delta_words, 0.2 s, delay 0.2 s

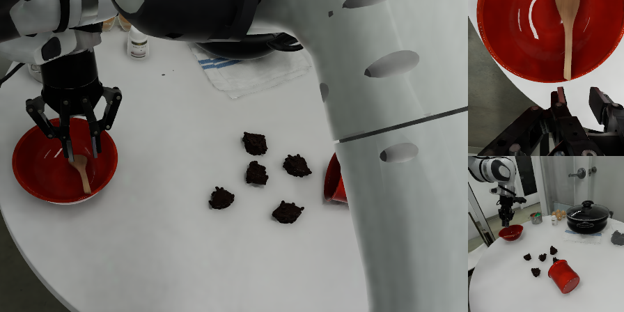R -111 742 505, 14 90 -41, 96 -2 28, 28. Camera 862, 12 81 57, 99 -15 0

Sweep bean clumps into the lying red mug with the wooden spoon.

R down 31 near 1 ccw 2 tipleft 1 close 1
